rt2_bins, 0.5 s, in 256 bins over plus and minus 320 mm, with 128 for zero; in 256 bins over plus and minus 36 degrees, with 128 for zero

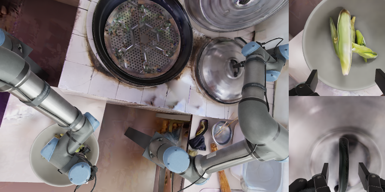R 709 -602 119, 0 -1 -100, 78 -63 0, 49. L -249 -77 15, -6 6 -100, -96 27 8, 88. Camera -23 27 1030, 22 -23 -95, 52 -79 31

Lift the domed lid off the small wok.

0 128 128 128 128 128 127 252 112 107 113 161 105 114 0
